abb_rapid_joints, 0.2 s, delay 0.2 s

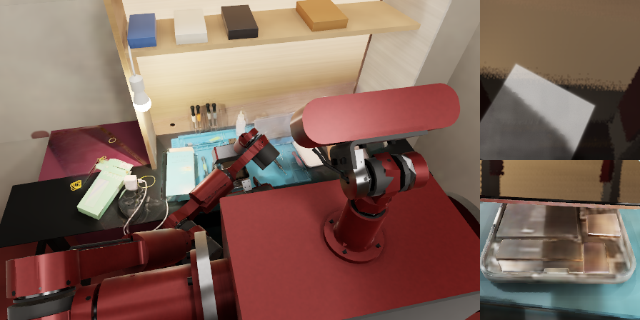R joints 118 -107 -132 -66 -44 48 56, 538 29 32, 92 10 -38, 11 -99 0, 92. L joints -121 -119 136 -57 23 83 -59, 638 43 62, 53 9 -85, 10 -99 -4, 76. Camera -185 177 962, 66 -13 -74, -19 -98 0
T_ROB_R: MoveAbsJ [118.1,-107.4,-131.6,-65.6,-44.2,48.3,56.0], vmax, fine, tool0;
T_ROB_R: g_MoveTo 91.9;
T_ROB_L: MoveAbsJ [-121.0,-119.1,136.3,-57.1,23.5,83.4,-58.6], vmax, fine, tool0;
T_ROB_L: g_MoveTo 76.3;

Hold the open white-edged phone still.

T_ROB_R: MoveAbsJ [118.7,-107.6,-131.6,-64.2,-44.5,47.7,57.0], vmax, fine, tool0;
T_ROB_R: g_MoveTo 92.0;
T_ROB_L: MoveAbsJ [-120.9,-119.0,136.0,-56.9,22.8,82.8,-58.1], vmax, fine, tool0;
T_ROB_L: g_MoveTo 61.9;
